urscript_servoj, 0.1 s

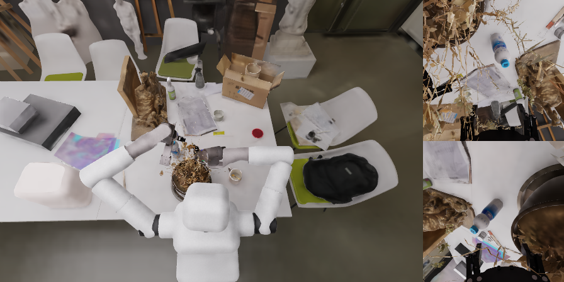R joints 110 24 -100 -111 -120 -57 -17, 398 76 280, 41 42 -81, -87 -11 -49, 70. L joints -132 43 107 -102 -1 -48 -80, 449 167 385, 44 4 -90, 20 97 15, 70. Camera -113 -5 1343, 49 -2 -87, -2 -100 1
servoj([1.9175, 0.4137, -1.7416, -1.9399, -2.0948, -0.9963, -0.3003]) # right
rq_move(0) # right
servoj([-2.3103, 0.7542, 1.8754, -1.7868, -0.0190, -0.8447, -1.3877]) # left
rq_move(0) # left

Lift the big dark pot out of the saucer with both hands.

servoj([2.0787, 0.3405, -1.8647, -1.9333, -2.1543, -0.9218, -0.6048]) # right
servoj([-2.3785, 0.8116, 2.0167, -1.9148, -0.1296, -0.6174, -1.3727]) # left
